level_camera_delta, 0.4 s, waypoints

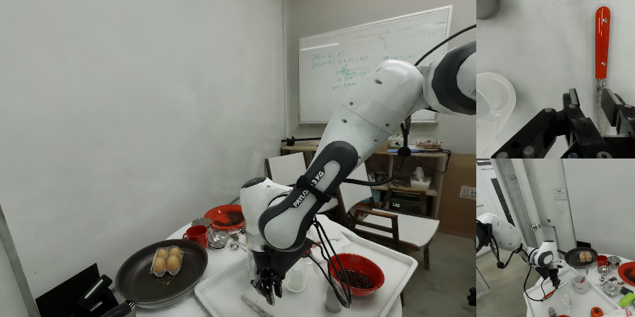R 68 541 532, 13 99 -7, -72 4 -69, 31. Camera 606, -2 24 97, 100 6 0

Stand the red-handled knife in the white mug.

R498511474490496497499
